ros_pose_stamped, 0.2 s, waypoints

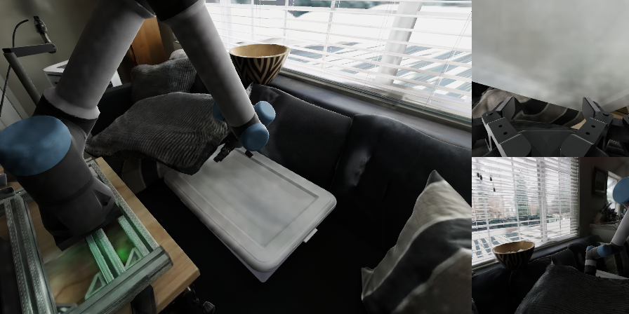R 492 66 220, -21 61 -76, -92 -38 -5, 85. Camera 37 -537 781, 52 59 -61, 72 -69 -5
pose: {position: {x: 0.4922, y: 0.0662, z: 0.2205}, orientation: {x: -0.785, y: 0.514, z: 0.274, w: 0.209}}
gripper: {position: 0.0849}

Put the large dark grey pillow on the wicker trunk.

pose: {position: {x: 0.5031, y: 0.2079, z: 0.2305}, orientation: {x: -0.795, y: 0.500, z: 0.277, w: 0.205}}
gripper: {position: 0.0850}
